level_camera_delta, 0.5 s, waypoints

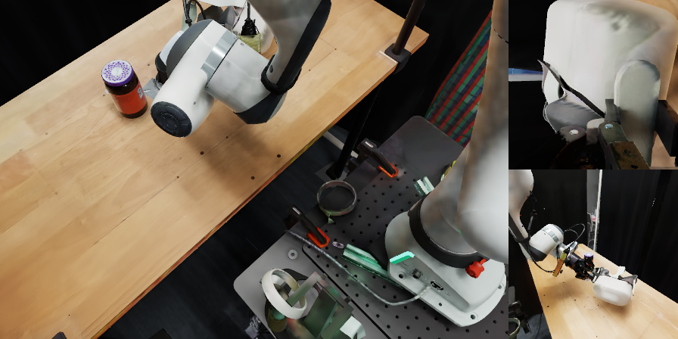R -50 635 636, 24 41 88, 1 91 -42, 32. Camera 770, 0 89 45, 100 0 0

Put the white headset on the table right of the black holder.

R480552529504497501469
